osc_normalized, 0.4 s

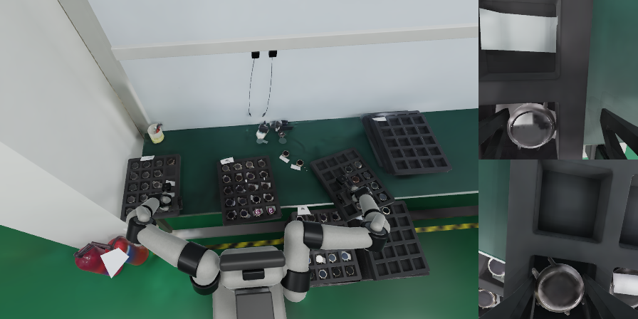R 339 -544 28, 25 12 -96, 42 -91 0, 41. L 382 361 20, 23 -12 -97, 3 -99 13, 81. Camera -90 33 1316, 49 -3 -87, -9 -100 -1

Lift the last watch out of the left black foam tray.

[0.003, 0.000, 0.026, 0.004, 0.001, -0.002, -0.20, -0.006, 0.011, 0.087, -0.258, -0.003, 0.001, -0.78]
